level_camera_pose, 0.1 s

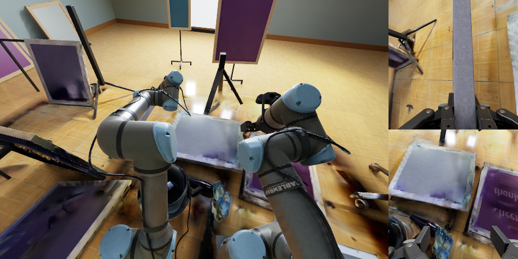R 266 500 475, 1 88 48, 100 0 -1, 88. L -233 644 892, -48 75 45, 78 60 -19, 26. Camera 1099, 1 72 70, 100 -2 0
R566625369501588548600500499088 L442661473452575545578560481026

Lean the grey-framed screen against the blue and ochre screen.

L439657473454576546579559481000
